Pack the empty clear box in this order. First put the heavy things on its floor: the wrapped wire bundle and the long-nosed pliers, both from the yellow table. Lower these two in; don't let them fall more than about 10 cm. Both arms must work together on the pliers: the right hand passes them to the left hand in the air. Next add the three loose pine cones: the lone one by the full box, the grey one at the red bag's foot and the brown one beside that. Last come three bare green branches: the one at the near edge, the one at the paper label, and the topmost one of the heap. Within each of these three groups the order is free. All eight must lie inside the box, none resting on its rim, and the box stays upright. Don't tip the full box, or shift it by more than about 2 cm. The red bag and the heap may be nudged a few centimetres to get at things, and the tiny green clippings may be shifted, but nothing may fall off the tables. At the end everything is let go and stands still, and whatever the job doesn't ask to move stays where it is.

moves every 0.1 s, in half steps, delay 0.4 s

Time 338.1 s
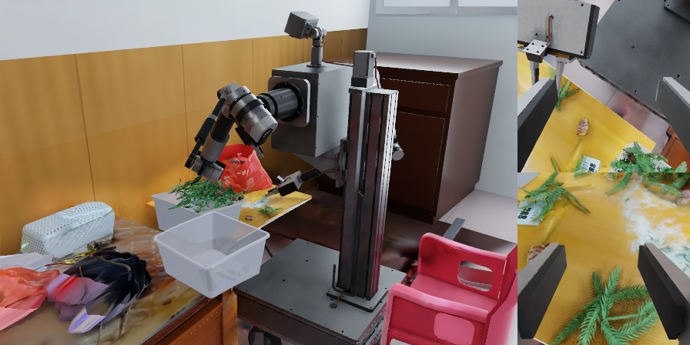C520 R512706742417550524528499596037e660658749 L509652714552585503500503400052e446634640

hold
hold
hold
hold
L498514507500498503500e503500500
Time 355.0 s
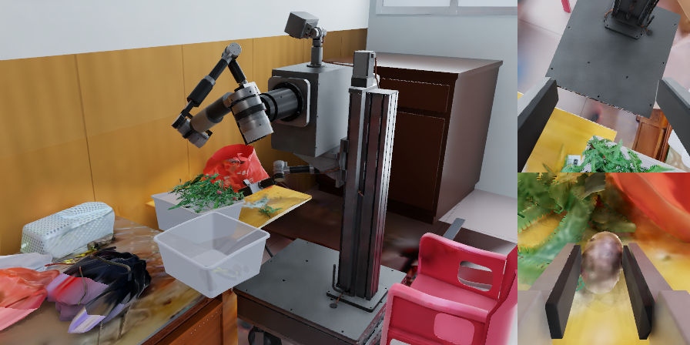C520 R477725789433550555563500578021e615671748 L509610694549585479472492404052e432599651

hold
hold
hold
R496500471500488500490e510498507
R490502391502462499490e531494522
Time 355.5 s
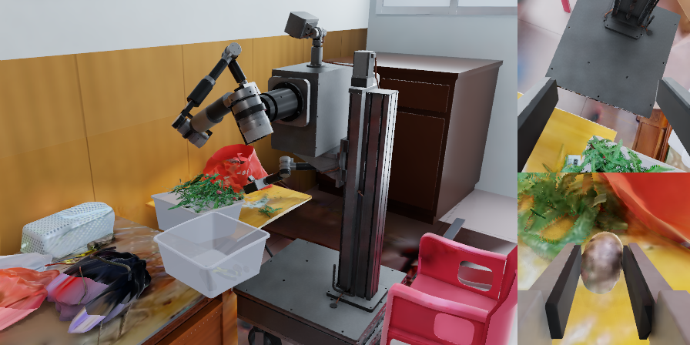C520 R481720785433550555563500578021e623670748 L509610694549585479472492404052e432599651

R500504302502436499490e553488538
R529506254502424499490e563482546
R556506271499432498490e559482544
R553506345497456500490e540486528
R526504441498484501490e517494513
R506502491
hold
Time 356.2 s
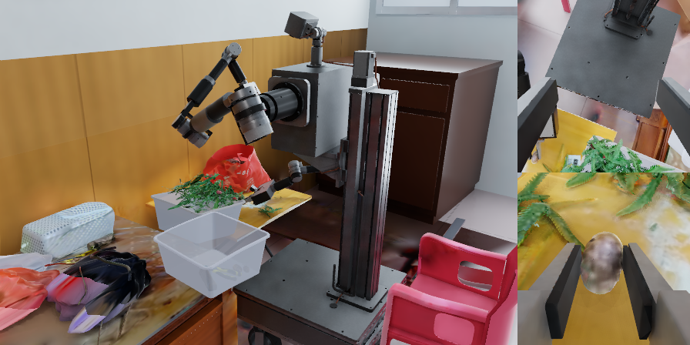C520 R485720736414550513514499599021e631668754 L509610694549585479472492404052e432599651

hold
hold
R500510500
R500518500
R501524502
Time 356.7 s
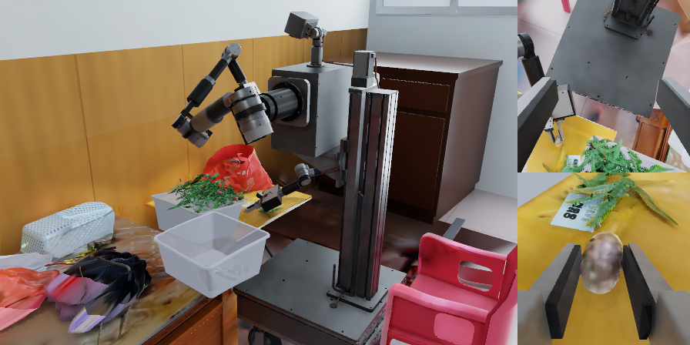C520 R488721729413549506507500600021e635667757 L509610694549585479472492404052e432599651

R500524500500498497490
R502524499
R500522500
R500514500500500500514
R500504500500500500514
R500500500500502500506
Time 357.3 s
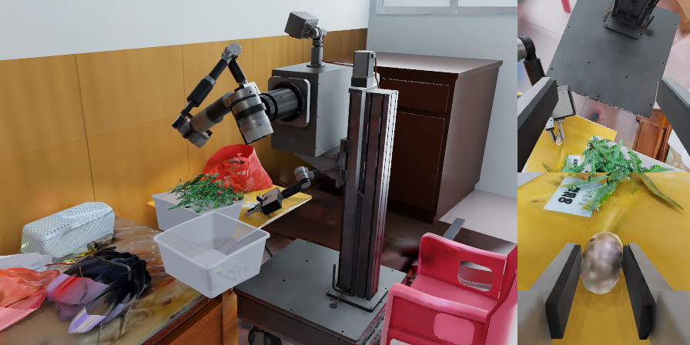C520 R488726730414550506506499600021e635667756 L509610694549585479472492404052e432599651

hold
hold
hold
R520478500
R539456499
